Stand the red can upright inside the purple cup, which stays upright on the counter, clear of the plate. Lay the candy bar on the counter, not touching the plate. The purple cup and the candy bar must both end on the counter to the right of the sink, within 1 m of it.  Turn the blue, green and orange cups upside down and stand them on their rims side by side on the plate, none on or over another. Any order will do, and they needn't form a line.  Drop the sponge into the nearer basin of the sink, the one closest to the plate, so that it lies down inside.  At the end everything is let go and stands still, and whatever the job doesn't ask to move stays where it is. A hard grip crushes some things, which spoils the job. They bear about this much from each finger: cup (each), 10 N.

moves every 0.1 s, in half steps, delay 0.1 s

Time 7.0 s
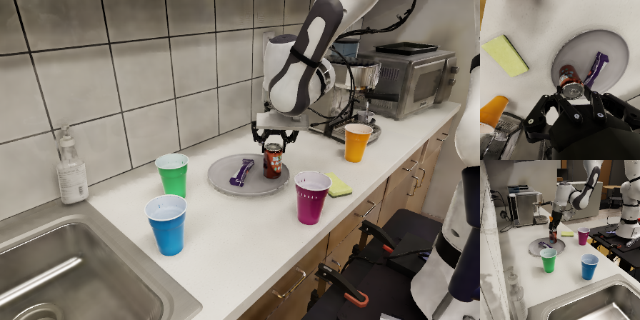C527 R526605475500596527400500503058e571467385

R505388487
R505414482
R505442481
R505468481496496499490
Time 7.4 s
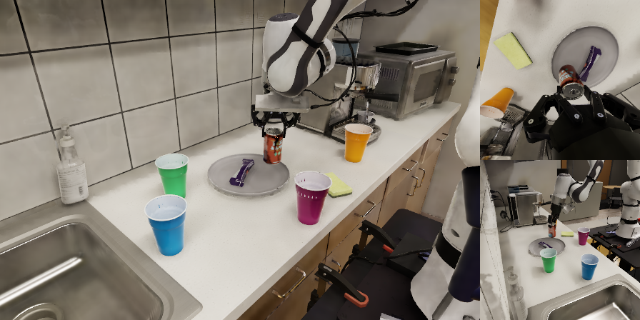C527 R526593476501596528400500504058e575463380

R508482479494496498490
R508486479494496500490
R506486483
R506486489
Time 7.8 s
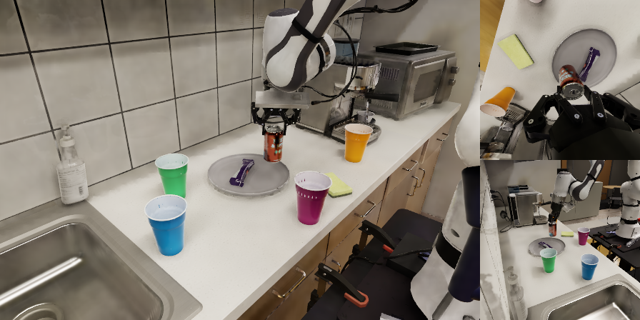C527 R526592475501596526400500503058e576462378

R507488492
R504494495
hold
hold
